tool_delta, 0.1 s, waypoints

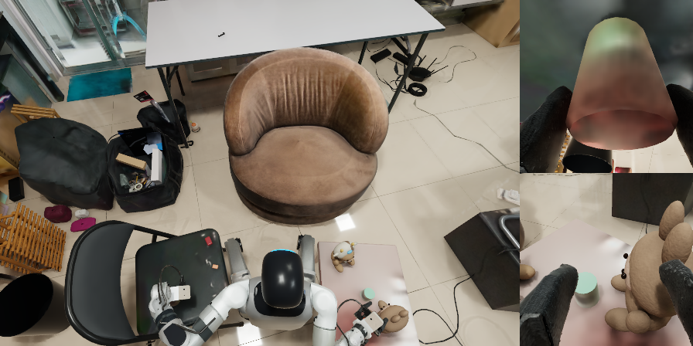R 437 1154 144, 76 31 57, 60 2 -80, 59. L -363 1121 190, -18 98 6, 17 9 -98, 59. Camera 1637, -1 82 57, 100 1 0

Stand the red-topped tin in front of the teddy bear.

R500464491519493505515 L535477486513516507459
